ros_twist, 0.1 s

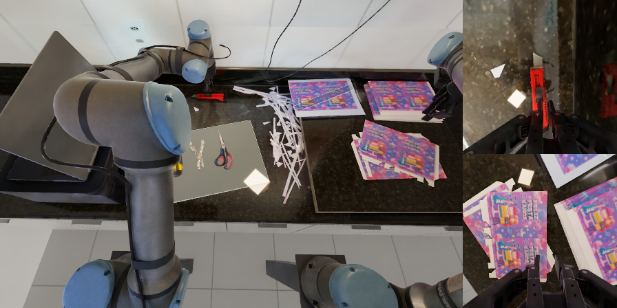R 541 -711 175, -1 0 -100, 91 -42 -1, 28. L 767 101 47, 13 0 -99, 99 -5 13, 12. Camera 77 -9 771, 44 0 -90, 2 -100 0

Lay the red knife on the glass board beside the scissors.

right_twist: {linear: {x: 0.000, y: 0.000, z: 0.000}, angular: {x: 0.00, y: 0.00, z: 0.00}}
right_gripper: {position: 0.028}
left_twist: {linear: {x: -0.031, y: -0.001, z: 0.005}, angular: {x: 0.00, y: 0.25, z: -0.02}}
left_gripper: {position: 0.050}
